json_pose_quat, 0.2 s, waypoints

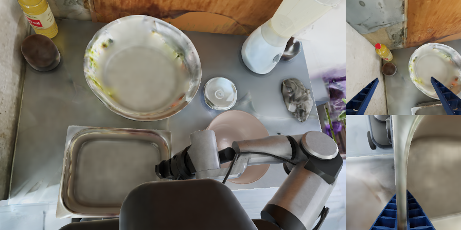R 177 -99 54, -10 21 -97, 6 98 21, 10. L 540 215 510, 58 -9 -81, -16 -99 0, 101. Camera 150 39 880, 27 -21 -94, -5 -98 20
{"right": {"position": [0.177, -0.099, 0.054], "rotation": [0.055, -0.024, -0.993, -0.106], "gripper": 0.010}, "left": {"position": [0.540, 0.215, 0.510], "rotation": [0.023, 0.948, -0.077, 0.308], "gripper": 0.101}}

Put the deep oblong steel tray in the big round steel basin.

{"right": {"position": [0.178, -0.099, 0.060], "gripper": 0.000}}
